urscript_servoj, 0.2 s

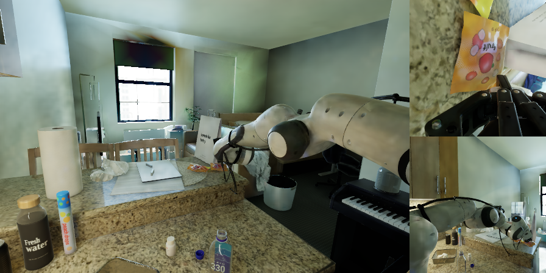R joints -4 74 -11 -52 29 173 75, 923 -195 174, 73 -15 -66, 65 -15 75, 0. Camera -4 465 539, 85 -49 -19, -49 -87 3
servoj([-0.0736, 1.2952, -0.1897, -0.9006, 0.4982, 3.0244, 1.3134])
rq_move(255)

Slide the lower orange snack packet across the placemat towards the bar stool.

servoj([-0.0602, 1.3191, -0.1965, -0.8660, 0.4920, 3.0198, 1.3194])
